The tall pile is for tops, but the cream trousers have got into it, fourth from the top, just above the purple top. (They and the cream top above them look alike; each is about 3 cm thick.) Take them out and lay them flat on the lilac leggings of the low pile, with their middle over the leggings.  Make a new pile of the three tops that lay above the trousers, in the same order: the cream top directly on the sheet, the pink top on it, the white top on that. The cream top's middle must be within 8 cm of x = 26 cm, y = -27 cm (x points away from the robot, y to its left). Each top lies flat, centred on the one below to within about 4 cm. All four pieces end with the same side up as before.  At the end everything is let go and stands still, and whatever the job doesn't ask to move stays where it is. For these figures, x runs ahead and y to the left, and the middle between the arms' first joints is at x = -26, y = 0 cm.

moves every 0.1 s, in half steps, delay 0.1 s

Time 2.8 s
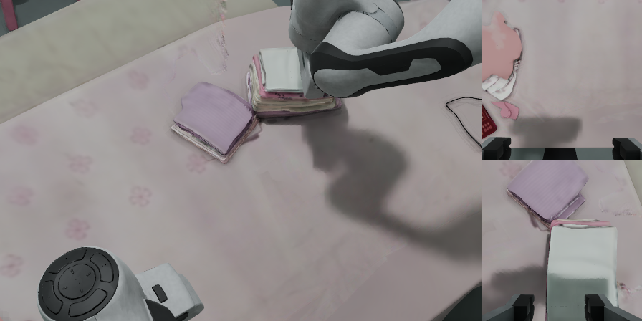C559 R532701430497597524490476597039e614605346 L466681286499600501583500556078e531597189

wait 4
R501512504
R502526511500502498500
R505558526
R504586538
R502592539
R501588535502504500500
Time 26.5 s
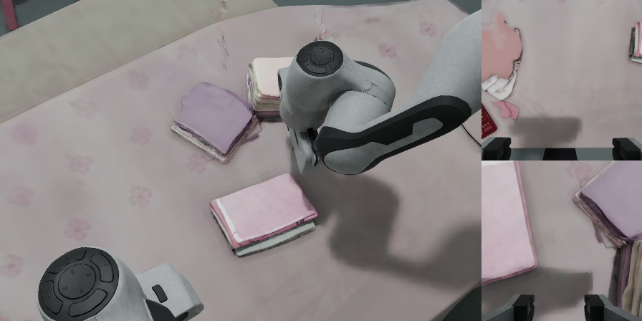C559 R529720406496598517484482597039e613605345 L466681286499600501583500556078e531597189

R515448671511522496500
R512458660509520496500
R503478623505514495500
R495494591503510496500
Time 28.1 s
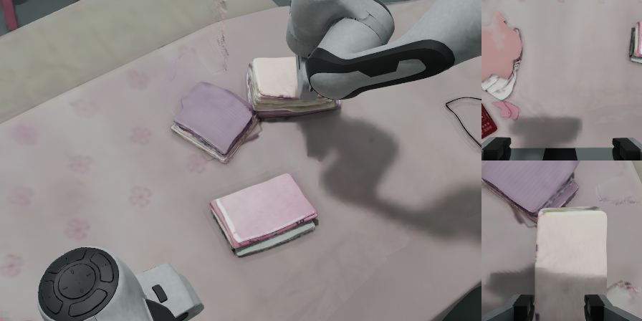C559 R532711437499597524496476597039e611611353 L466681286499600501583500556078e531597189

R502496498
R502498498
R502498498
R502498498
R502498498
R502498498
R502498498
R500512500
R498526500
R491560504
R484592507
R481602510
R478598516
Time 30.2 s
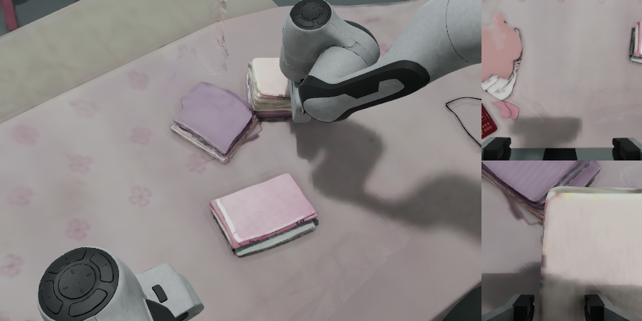C559 R530729436501598521495479598023e606619359 L466681286499600501583500556078e531597189

R491514512505502503477
R494516509505502503491
R494516507504502503491
R497516504502502500491
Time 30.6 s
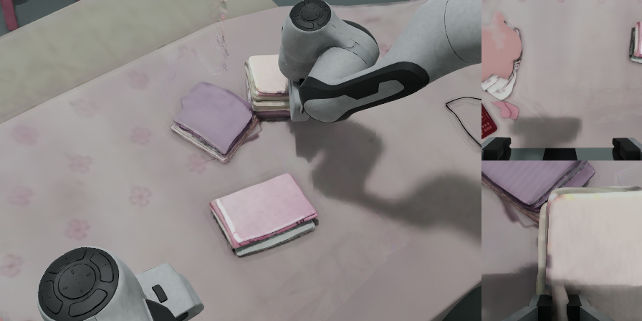C559 R530729437499597524496476597009e606620359 L466681286499600501583500556078e531597189

R500514502
R500514502
R500514500
R500514500
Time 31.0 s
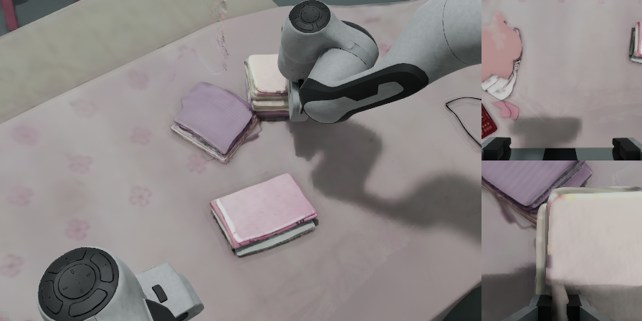C559 R529730438499597525497475597009e605620359 L466681286499600501583500556078e531597189

R500514500
R502514500
R502514500
R502514500
R502514500
R502514500
R502512500
R502512500
R502514500
R502506500
R502498502
R500478508
R501458515
R500430529
R502404539
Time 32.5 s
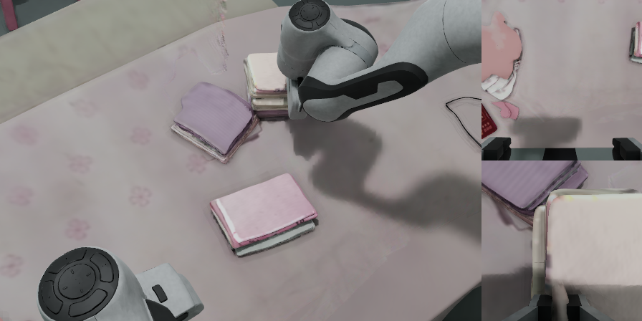C559 R528726441499596527498473596009e606620359 L466681286499600501583500556078e531597189

R506386550
R507374555492498498491
R509378547490496498491
R508386539490496500491
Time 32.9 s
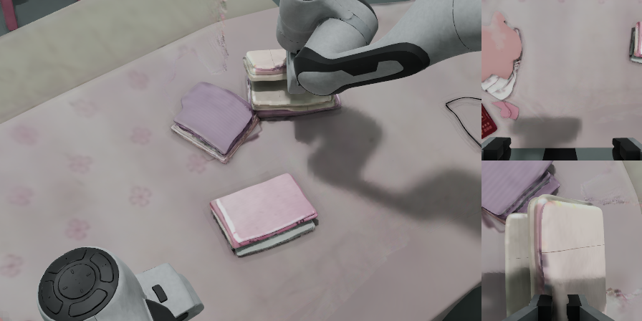C559 R528713450500596528498472596009e607619359 L466681286499600501583500556078e531597189

R517404508490494500491
R526418481490490500491
R548434438490486500491
R569442404488482500491
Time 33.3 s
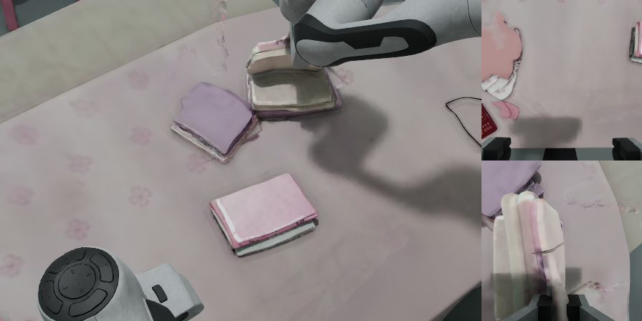C559 R530704454499596529496471596009e610616358 L466681286499600501583500556078e531597189

R598454365488476500491
R617460339492472500491
R631474325494472501491
R638486316494472501491
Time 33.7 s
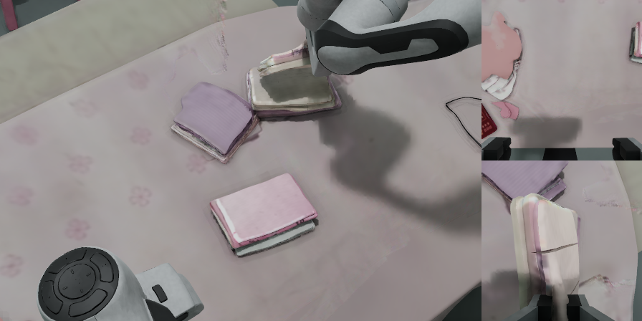C559 R540701440498597526485474595009e618606350 L466681286499600501583500556078e531597189

R635512322496472501491
R631532333495474503491
R613556358497478504491
R599572380498482502491
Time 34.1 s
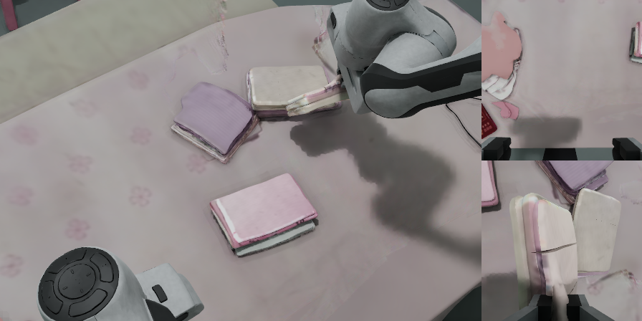C559 R555708419495597524474476593009e626597339 L466681286499600501583500556078e531597189

R577580406498486502491
R562584429500486500491
R549578443496490499491
R537574451494496499491
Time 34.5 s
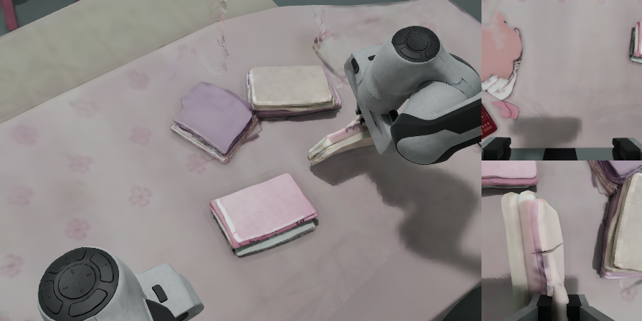C559 R564722407493597522468477592009e628596338 L466681286499600501583500556078e531597189

R531572447489498496491
R528572443485500495491
R528572434483500494491
R529572430481500494491
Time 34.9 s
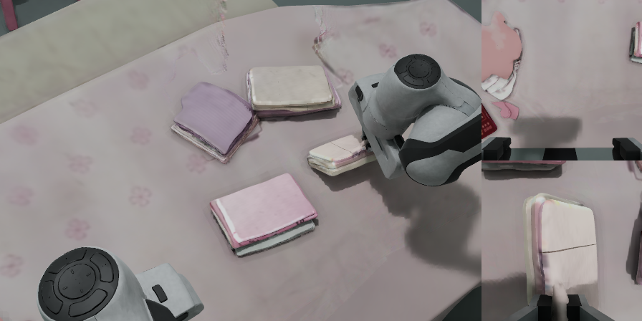C559 R568734400496599515467485593009e625599343 L466681286499600501583500556078e531597189

R524564435481500494491
R520556445483500494491
R514538460486502497491
R510524471490502500491
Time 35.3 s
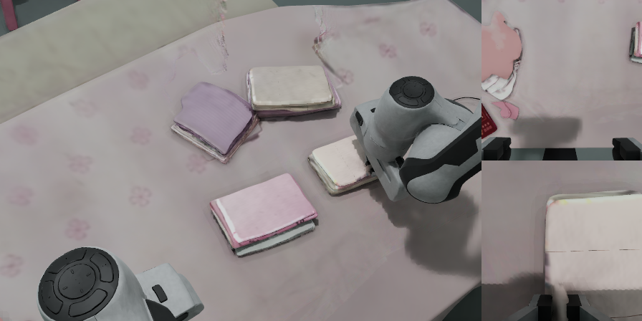C559 R571745392500600506465494594009e622602347 L466681286499600501583500556078e531597189

R508508481494504501530
R505498487496502501530
R504492491496502501526
R504488493498502502505
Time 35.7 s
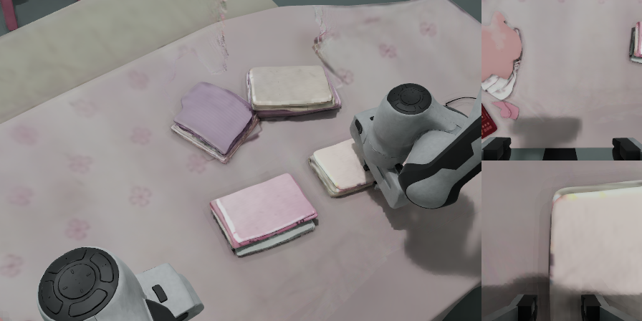C559 R572747391500600504466496594041e621604349 L466681286499600501583500556078e531597189

R504488493
R506488493
R506490493
R507490495
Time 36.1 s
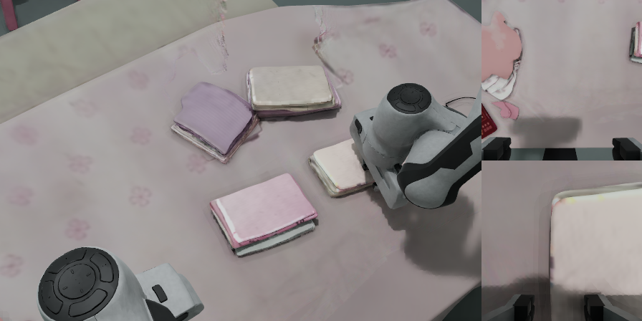C559 R571747390499600504467496594039e621604349 L466681286499600501583500556078e531597189

R509490496
R507490495
R505492497
R503496496
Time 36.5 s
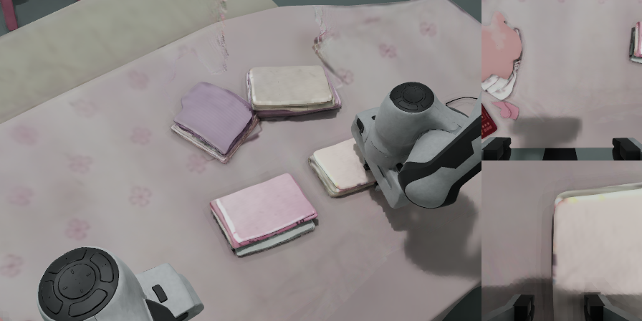C559 R572746390499600504467496594039e622603348 L466681286499600501583500556078e531597189

hold
hold
hold
hold
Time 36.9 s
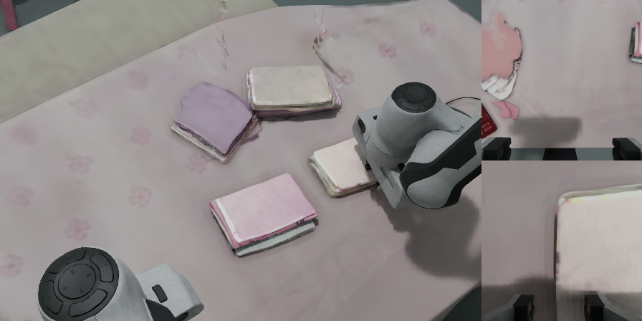C559 R572746389499600504466496594039e622602348 L466681286499600501583500556078e531597189

hold
R497492504
R494482507
R476460528502506500500
R457440550506510501500
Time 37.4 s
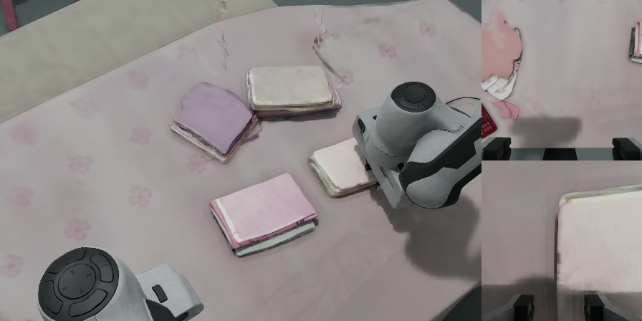C559 R572744390499600503467497594039e623602347 L466681286499600501583500556078e531597189

R426428589510514502500
R403424614514520503500
R382428635516524503500
R370438642516528503500
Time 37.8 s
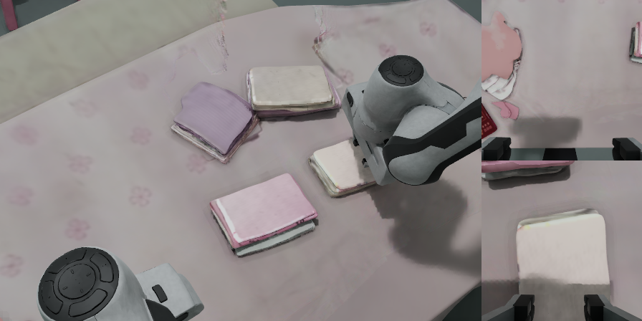C559 R561732403498599510474490596039e622601345 L466681286499600501583500556078e531597189

R363450647516530503500
R362464653516532501500
R371476647516530499500
R380484643515526499500
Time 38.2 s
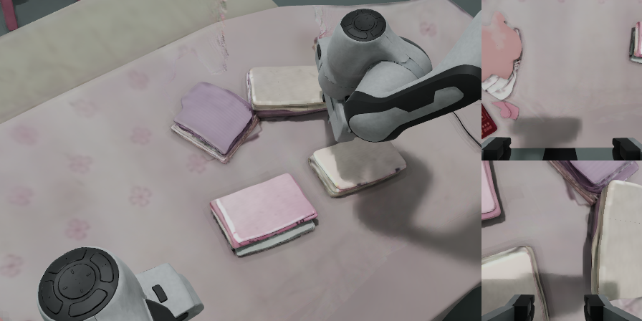C559 R542720422496598518487482598039e617605349 L466681286499600501583500556078e531597189

R408496616513520497500
R432504592511516496500
R458514563509512496500
R477518542507508495500
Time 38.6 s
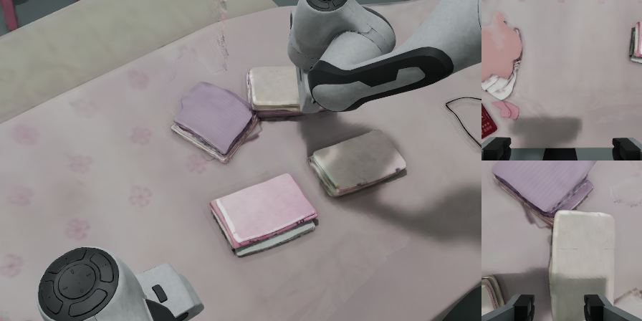C559 R531717434497598521495479598039e611612354 L466681286499600501583500556078e531597189

R488520530507506495500
R495518523507506495500
R498516520508504493500
R498516520507504495500
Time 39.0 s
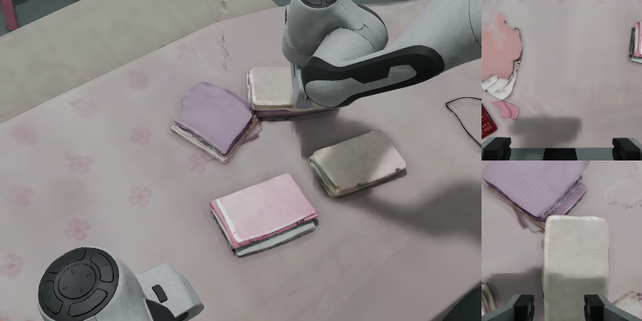C559 R530717436497598522496478597039e609614355 L466681286499600501583500556078e531597189

R497514516505504495500
R496512511
R497506505
hold
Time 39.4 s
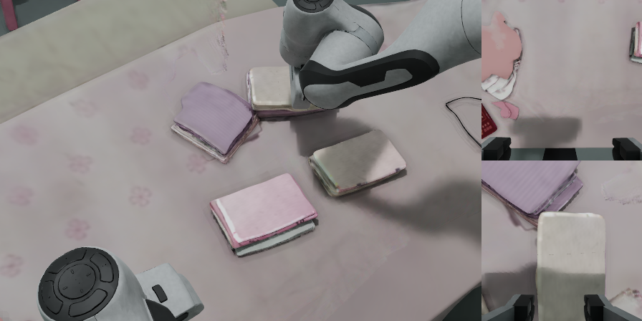C559 R529719438500597524497476597039e608615356 L466681286499600501583500556078e531597189

hold
R502496498
R502496498
R505498497
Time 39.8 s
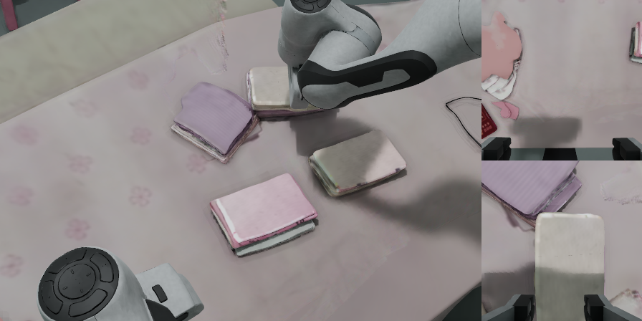C559 R529720438500597524497476597039e607616357 L466681286499600501583500556078e531597189

R503498496
R503498496
R503498496
R503498496
R503498496
R504512499
R506526499500498502500
R508562502
R509594504499496504500
R505604507499496504500
R500600508501496506500
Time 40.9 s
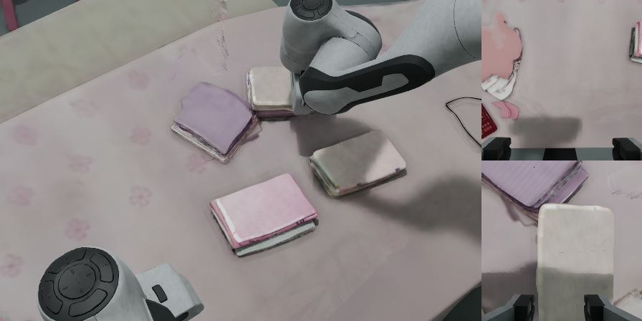C559 R531728437501597523496477597039e606618358 L466681286499600501583500556078e531597189

R496578509503498507500
R492558511503498507500
R488536510503500507500
R485524511503500507500
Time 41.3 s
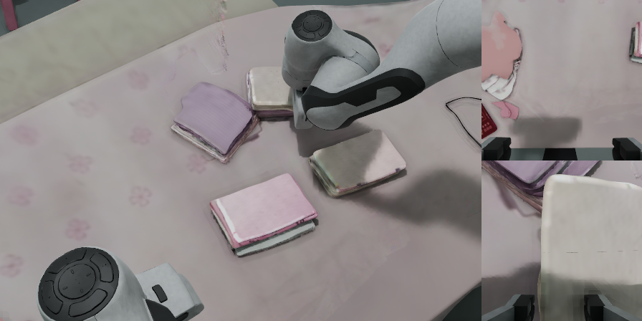C559 R533738437501598522495478597039e604623361 L466681286499600501583500556078e531597189

R485514511505500507500
R485514511505500507500
R487514512503500505461
R487514512503500505461
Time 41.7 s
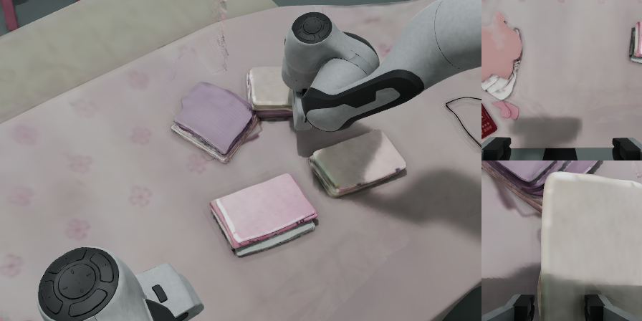C559 R532738437501597523495478597016e604623361 L466681286499600501583500556078e531597189

R488516510503498505477
R490518508503500505491
R490518508501500504491
R492516507501500504491
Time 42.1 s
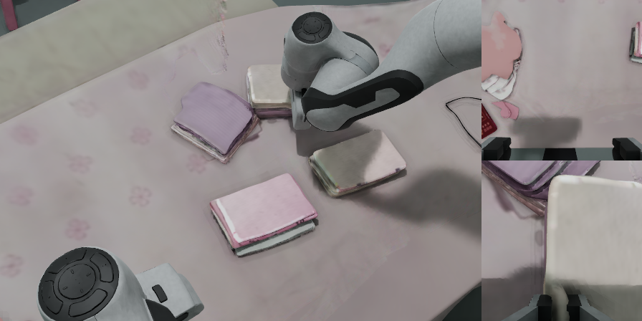C559 R531738438500597523495477597009e604624361 L466681286499600501583500556078e531597189

R495514505
R495514503
R498514502
R498514500
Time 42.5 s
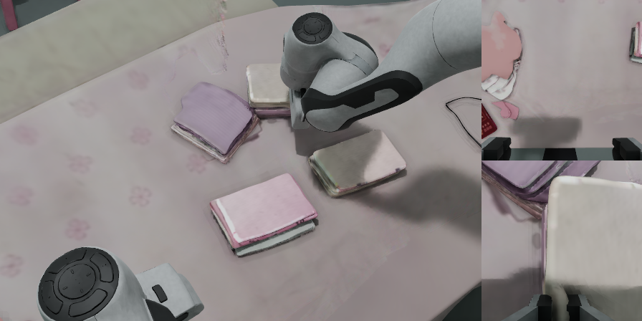C559 R531738439498597524496476597009e604624362 L466681286499600501583500556078e531597189

R500514500
R500514500
R500514500
R500514500
R500514498
R500514498
R500514498
R500514498
R500514498
R500506500
R502500502
R501480506
R501460513
R501432525
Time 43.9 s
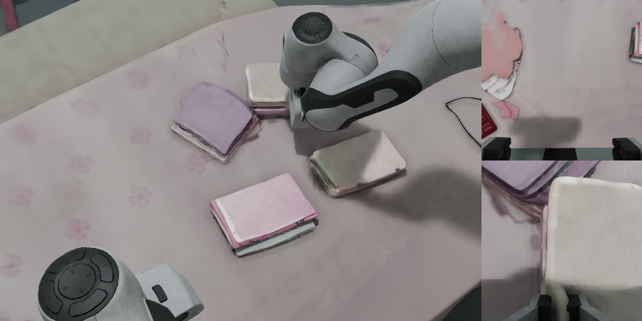C559 R530737440498597525496475597009e604624362 L466681286499600501583500556078e531597189

R503406535
R505382546
R506368550495498497491
R505366546493496496491
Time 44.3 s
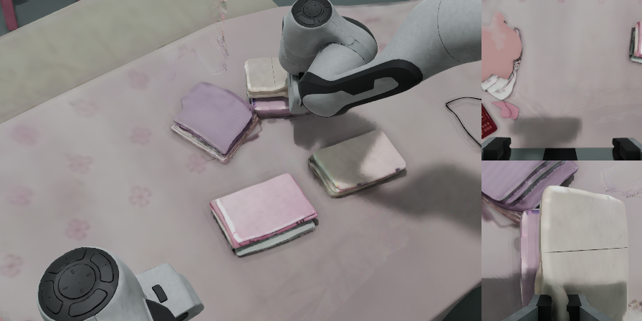C559 R529725449498596527497473596009e606623362 L466681286499600501583500556078e531597189

R502372539492496498491
R488384520490490498491
R475394501490482500491
R450406475490468500491
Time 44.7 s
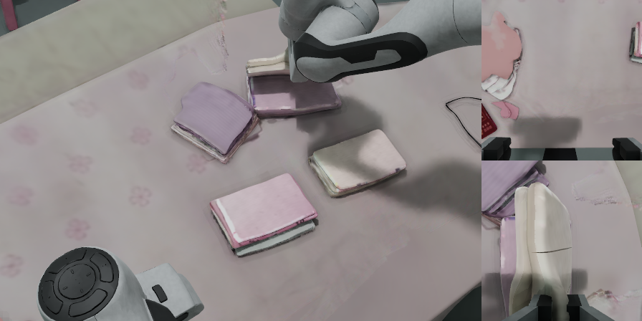C559 R528714455498596528494472596009e607622362 L466681286499600501583500556078e531597189

R429414457490458500491
R401426438490442498491
R380436428490432498491
R365454425492424498491
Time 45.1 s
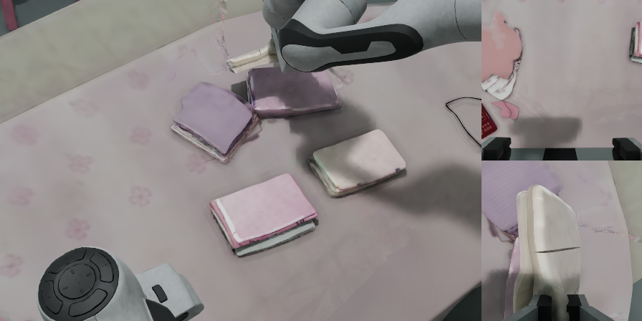C559 R515705449492596526471473592009e605623362 L466681286499600501583500556078e531597189

R354472425493420496491
R366492435495424497491
R380504446495432497491
R412516463495446497491
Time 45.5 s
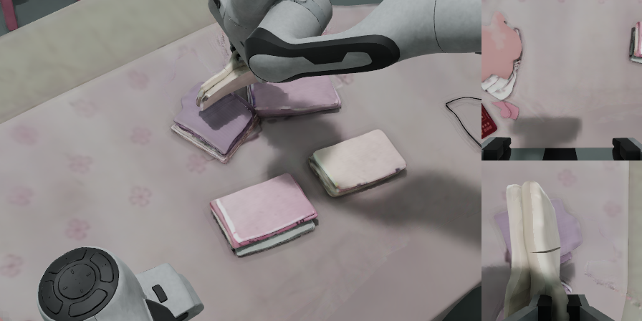C559 R494706437484597520439474575009e599629362 L466681286499600501583500556078e531597189

R436524474495458497491
R474530478493472494491
R501536478491480492491
R524540472488488487491
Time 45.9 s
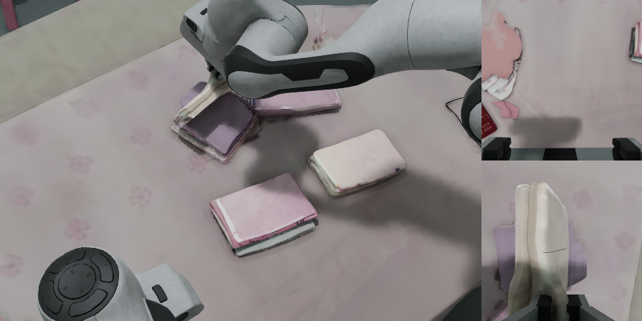C559 R487715433483597516429477566009e594638363 L466681286499600501583500556078e531597189

R536544463485490485491
R546548456483492482491
R553548452481492482491
R550538457483492482491
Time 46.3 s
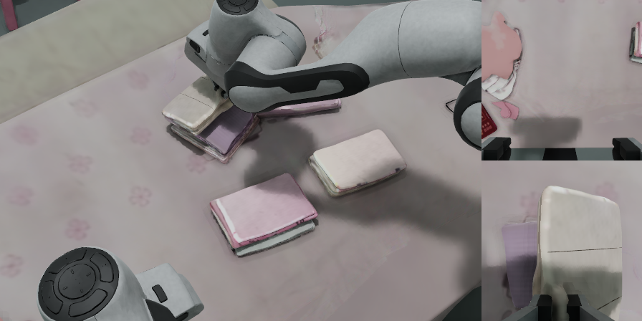C559 R491728429489599510426485566009e593641364 L466681286499600501583500556078e531597189

R545530462483494484491
R533512470486494487491
R523500476488494491491
R521488480489494494530
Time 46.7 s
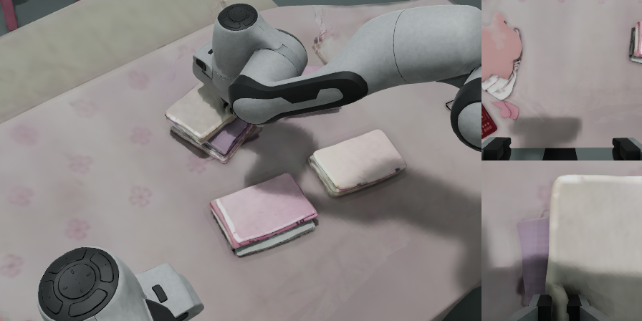C559 R494734426494600506426492566009e593642365 L466681286499600501583500556078e531597189

R518488481489494494530
R518486481491494494526
R514484482491494496505
R513482484491494496500
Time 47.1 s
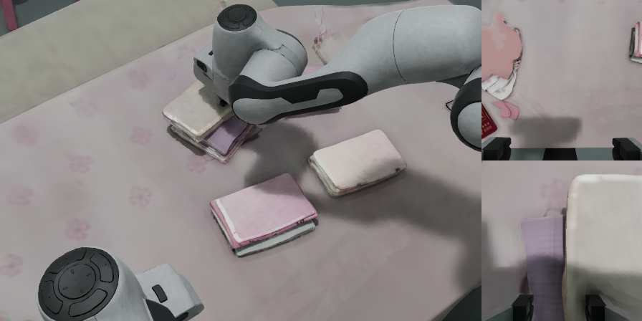C559 R495735426496600505426493567040e593642365 L466681286499600501583500556078e531597189

R513482484491494496500
R512482484493494496500
R509484486494496499500
R506486491
